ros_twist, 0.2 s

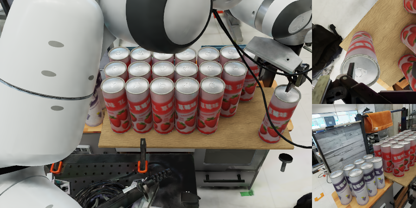R 486 -509 314, 1 -4 -100, 72 69 -2, 88. Camera -131 -209 908, 66 6 -75, 5 -100 -4

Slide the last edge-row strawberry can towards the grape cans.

twist: {linear: {x: -0.010, y: -0.069, z: -0.007}, angular: {x: 0.00, y: -0.01, z: 0.02}}
gripper: {position: 0.089}
